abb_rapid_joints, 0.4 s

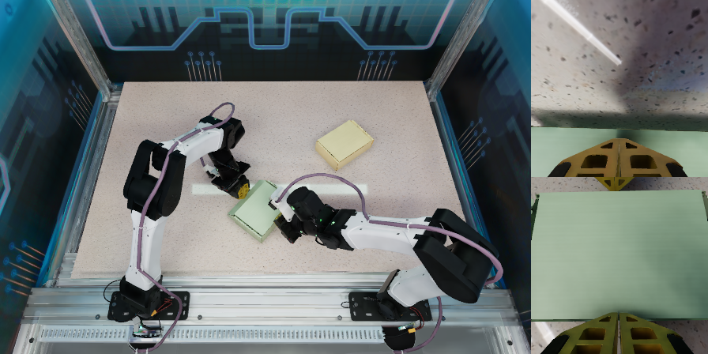R joints 51 83 33 1 1 1, 221 -30 50, 42 52 -74, 78 -63 0, 0. L joints -25 124 92 -66 26 -73, 305 79 29, -32 -33 -89, 76 -65 -3, 0. Camera -167 7 946, 50 0 -86, 0 -100 0
T_ROB_R: MoveAbsJ [51.2,82.6,33.3,1.4,0.9,0.5], vmax, fine, tool0;
T_ROB_R: g_MoveTo 0.0;
T_ROB_L: MoveAbsJ [-25.2,124.4,91.8,-66.3,26.2,-73.4], vmax, fine, tool0;
T_ROB_L: g_MoveTo 0.0;

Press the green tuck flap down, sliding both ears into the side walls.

T_ROB_R: MoveAbsJ [51.1,82.7,32.8,-1.1,0.8,0.4], vmax, fine, tool0;
T_ROB_L: MoveAbsJ [-25.4,123.6,91.5,-65.3,26.8,-74.0], vmax, fine, tool0;
